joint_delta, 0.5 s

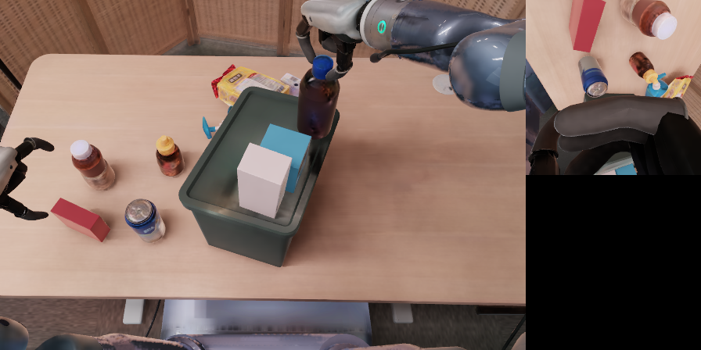R joints 125 -25 -24 -116 -17 12 -7, 419 -78 432, -18 21 -96, 77 64 -1, 28, tips -26 95 110, -45 123 133, -46 75 91, -54 66 71, -70 67 55. L joints -7 -52 2 -105 90 81 -1, 304 376 266, 32 -46 -83, 94 1 35, 100, tips -2 66 138, 8 157 138, 18 75 88, 38 80 89, 57 85 83. Camera -1 -4 860, 48 1 -87, 3 -100 0

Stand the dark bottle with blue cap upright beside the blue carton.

R502482512498499519502472t500500500 Lr500500500
